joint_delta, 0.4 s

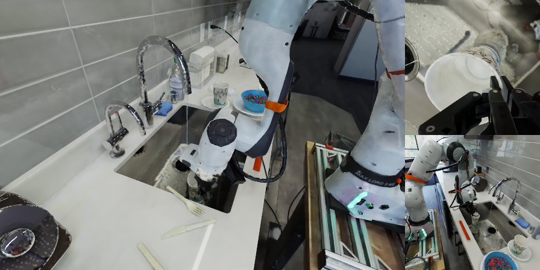R joints 5 35 9 -133 -81 161 51, 451 133 99, 19 -20 -96, -60 75 -27, 8. Camera 302 552 685, 28 -75 -60, -92 -39 6

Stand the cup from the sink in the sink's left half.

R499514498519469527517499
